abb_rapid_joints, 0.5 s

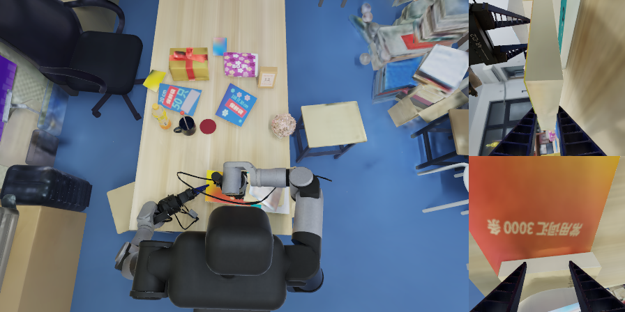R joints -80 -27 82 -96 -67 88 -84, 315 -59 93, 6 -14 -99, 99 -11 7, 59. L joints -2 31 -19 -64 -37 -62 136, 319 118 71, 46 -88 -10, 0 11 -99, 26. Camera 68 -12 1370, 30 0 -95, 2 -100 0
T_ROB_R: MoveAbsJ [-80.2,-27.5,82.5,-95.8,-67.4,88.4,-84.0], vmax, fine, tool0;
T_ROB_R: g_MoveTo 58.7;
T_ROB_L: MoveAbsJ [-2.3,30.6,-19.4,-64.0,-36.8,-61.8,136.4], vmax, fine, tool0;
T_ROB_L: g_MoveTo 25.9;

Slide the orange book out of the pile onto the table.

T_ROB_R: MoveAbsJ [-80.8,-27.2,84.1,-95.2,-67.9,86.9,-83.8], vmax, fine, tool0;
T_ROB_R: g_MoveTo 59.1;
T_ROB_L: MoveAbsJ [-5.5,34.9,-13.8,-53.4,-38.4,-71.1,136.7], vmax, fine, tool0;
T_ROB_L: g_MoveTo 0.0;
